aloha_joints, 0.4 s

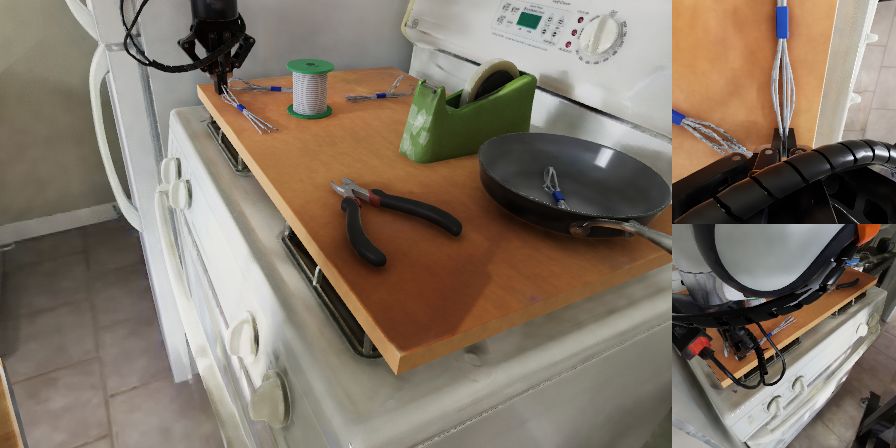R joints 28 22 7 -97 -3 119 134, 543 371 79, -1 0 -100, -99 14 1, 7. Camera 175 -368 336, 55 62 -56, 77 -64 5
[0.494, 0.384, 0.116, -1.693, -0.052, 2.079, 2.331, 0.08]

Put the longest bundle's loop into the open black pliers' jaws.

[0.498, 0.378, 0.120, -1.699, -0.059, 2.076, 2.349, 0.00]
